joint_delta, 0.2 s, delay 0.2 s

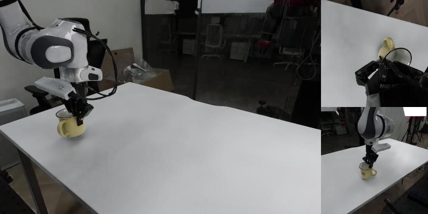R joints 16 17 4 -145 19 161 -6, 428 160 79, -3 12 -99, -13 98 12, 10. Camera 80 -457 432, 74 53 -42, 58 -82 0

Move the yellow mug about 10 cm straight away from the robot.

R499505501502501505499490
